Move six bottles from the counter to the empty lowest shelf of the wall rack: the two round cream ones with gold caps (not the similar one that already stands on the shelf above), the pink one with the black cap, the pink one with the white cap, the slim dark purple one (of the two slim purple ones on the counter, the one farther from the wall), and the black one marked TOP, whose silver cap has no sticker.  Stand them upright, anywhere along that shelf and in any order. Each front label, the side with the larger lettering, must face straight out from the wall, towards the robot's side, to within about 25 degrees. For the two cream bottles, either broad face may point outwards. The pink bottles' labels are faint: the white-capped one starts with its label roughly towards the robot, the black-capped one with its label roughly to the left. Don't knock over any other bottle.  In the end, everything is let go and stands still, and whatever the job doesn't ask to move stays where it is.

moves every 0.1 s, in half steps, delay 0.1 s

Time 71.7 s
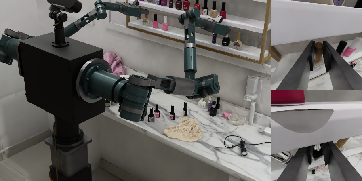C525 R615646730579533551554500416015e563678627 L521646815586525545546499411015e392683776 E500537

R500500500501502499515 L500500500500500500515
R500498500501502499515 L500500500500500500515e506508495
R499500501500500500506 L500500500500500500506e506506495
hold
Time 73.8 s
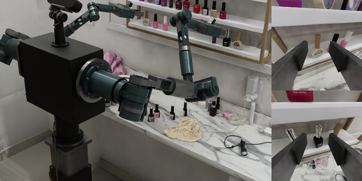C525 R606646724580532551554500416045e562681626 L512647809586524545546501411044e386687777 E500537

R488498492 L486500494
R489498494500500500511 L487498495499500501511
R489498494501500501511 L487498495500500500511
R490500492 L489498494e497508497
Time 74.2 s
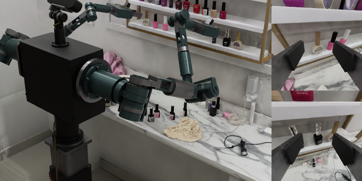C525 R603646723580532551554500416059e562682626 L509647808586524545546501411058e384688777 E500537

R492500494 L490500495
R490498495500500500510 L492498494500500500510
R493498495500500500510 L492498494500500500510
R493498495 L492500497
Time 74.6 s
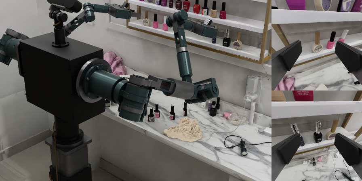C525 R601646721580532551554501416069e562682626 L507647807586524545546500411068e383689777 E500537

R493500495 L493500498
R494500497 L494498497
R494498497 L494498497
R497498497 L496498498
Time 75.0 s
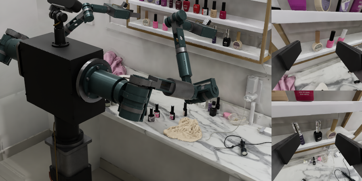C525 R600646720580532551554501416070e562683626 L505647806586524545546501411069e382690777 E500537

R497498497500500500510 L496498498500500500510
R494498497500500500510 L494500497500500500510
R494498497 L494500497
R494500497 L494500497
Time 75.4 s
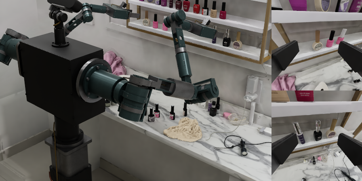C525 R599646720580532551554501416080e562683626 L504647806586524545546501411079e381690777 E500537

R494500497 L494498497
R494498497 L494498497
R494498497 L494498497
R497498497 L494498497
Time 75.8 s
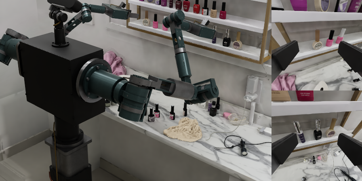C525 R598646719580532551553501415080e562683626 L503647805586524545546501411079e381690777 E500537

R499500499
hold
hold
hold
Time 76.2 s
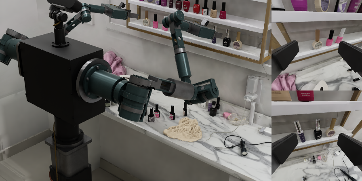C525 R597646719580532551554501416080e562683626 L503647805586524545546501411079e380691777 E500537

hold
hold
hold
hold
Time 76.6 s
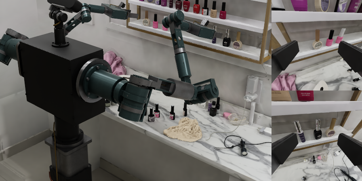C525 R597646719580532551554501416080e562683626 L503647805586524545546501411079e380691777 E500537

hold
hold
hold
hold
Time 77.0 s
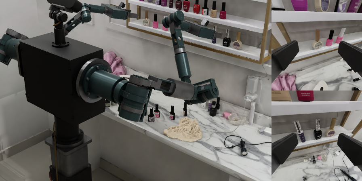C525 R597646719580532551554501416080e562683626 L503647805586524545546501411079e380691777 E500537

hold
hold
hold
